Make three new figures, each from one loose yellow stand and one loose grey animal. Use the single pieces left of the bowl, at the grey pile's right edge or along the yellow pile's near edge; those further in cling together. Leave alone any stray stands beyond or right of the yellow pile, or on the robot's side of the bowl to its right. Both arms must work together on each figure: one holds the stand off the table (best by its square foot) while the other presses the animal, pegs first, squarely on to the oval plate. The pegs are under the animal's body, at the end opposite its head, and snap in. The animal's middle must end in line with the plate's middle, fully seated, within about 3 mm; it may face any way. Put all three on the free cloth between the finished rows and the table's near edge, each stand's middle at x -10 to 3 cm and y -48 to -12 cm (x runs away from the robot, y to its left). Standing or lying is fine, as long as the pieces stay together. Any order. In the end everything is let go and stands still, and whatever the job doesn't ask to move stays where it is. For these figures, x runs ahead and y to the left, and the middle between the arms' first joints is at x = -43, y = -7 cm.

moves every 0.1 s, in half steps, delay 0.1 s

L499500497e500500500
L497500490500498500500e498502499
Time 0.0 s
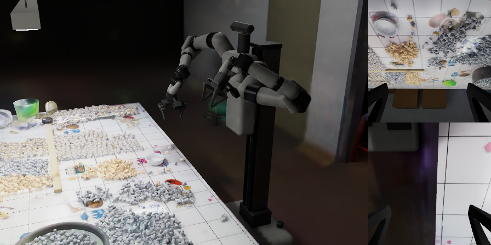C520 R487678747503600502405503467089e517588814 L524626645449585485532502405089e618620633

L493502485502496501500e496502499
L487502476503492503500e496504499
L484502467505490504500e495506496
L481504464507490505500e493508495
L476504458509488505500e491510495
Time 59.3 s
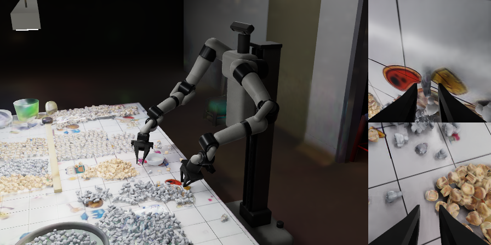C520 R450700650490575434401487500021e505638749 L499707615461588527537542418023e585628626

R501508492504500499500
R500506494
R502502494
hold
R501504503
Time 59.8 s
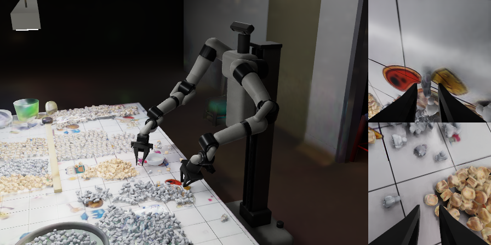C520 R450700648490576436401487500021e505637747 L498707615461588528537542418023e585628626

R501506504
R501506504
R501504503
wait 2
R498508495500502500500 L499502502
R497516490
R498516482499500504500
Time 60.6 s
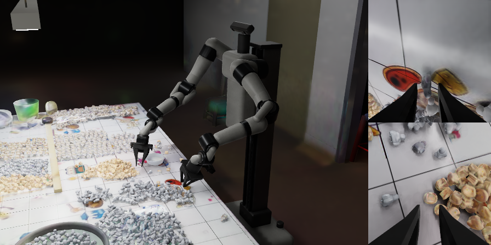C520 R449703648490577437401487500021e505636745 L498707616461588528537543418023e585628626

R498510480
R501506485
R502506488
R499506489
R499506489
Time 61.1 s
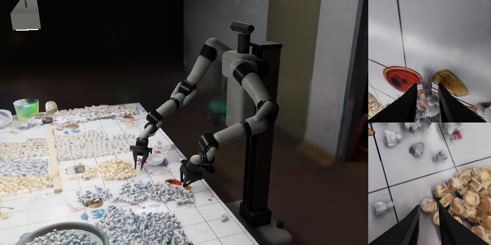C520 R449705646489576436401486500021e506635740 L498707616461588528537543418023e585628626

R500504487
R499504489
R502504488
R501502492 L498500499500500500477
R500498494 L500500500500500500477
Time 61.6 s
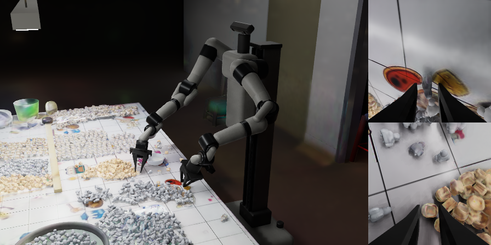C520 R449707644489576436401486500021e507634737 L498707616461588528537543418010e585628626

R499498496 L500500500500500500491
L500500500500500500492
L500500500500500500492
L501500498500500500492
L502500501
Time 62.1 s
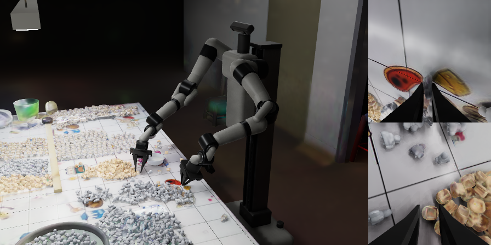C520 R449707644489576436401485500021e507634737 L498707616461588528537543418009e585628626

L501502498
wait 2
L499482502
L499464504503498499492
L496454511518494498492
L494456513528488497492
L488462515533484497492
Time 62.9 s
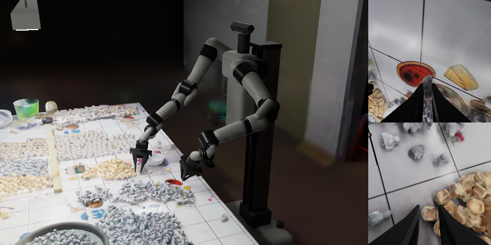C520 R449707644489576436401485500021e507634737 L499701618462585536542551425009e585626625

L483466524534484499492
L483472526534484499492
L485476526535486497492
L486478529535488497492
L483476532535486497492
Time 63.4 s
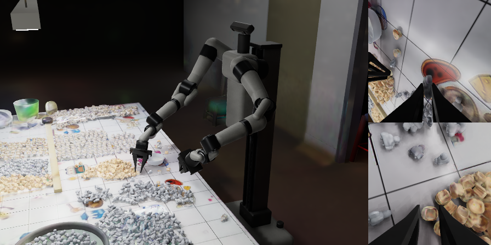C520 R449707644489576436401485500021e507634737 L496695624457572555552569450009e581626625

L481476531535486497493
L481478530535486497492
L481478530535486497493
L482478534535486497493
L480478533534486499492
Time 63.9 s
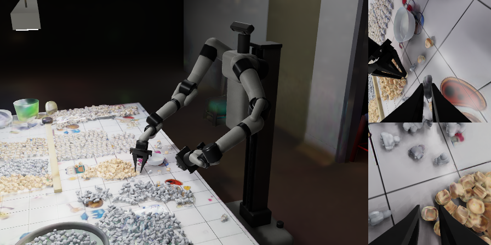C520 R449707644489576436401485500021e507634737 L493690632451554569560578482009e576626626

L481478531532486498493
L480478533533486497493e484492503
L479480531533486497493
L474476527534484499493
L474476531534484499493
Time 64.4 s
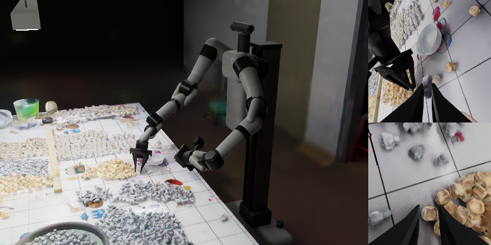C520 R449707644489576436401485500021e507634737 L489686640443532576562577514009e574625627

L477482536533484497493
L479482535533484497493
L477478535534486499493
L479480531534486499493
L486490521522490499493
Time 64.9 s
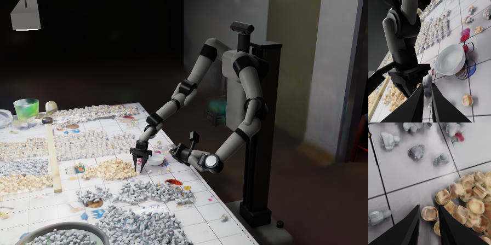C520 R449707644489576436401485500021e507634737 L484682648433512574560567544008e574626628

L490494524518492498493
L489492519520490496493
L489488519522490497493
L492496510515492499493
L493494508513494500493
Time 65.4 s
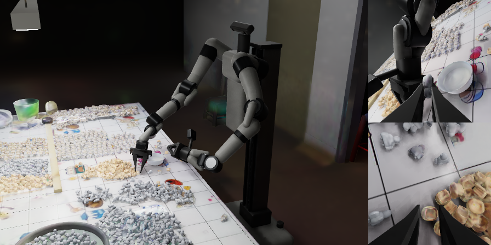C520 R449707644489576436401485500021e507634737 L482680654430503571559558556008e574628629

L492492506513494498493
L492492510515494499493
L492494512513494500493
L494496513513494500493
L492496510513494498493
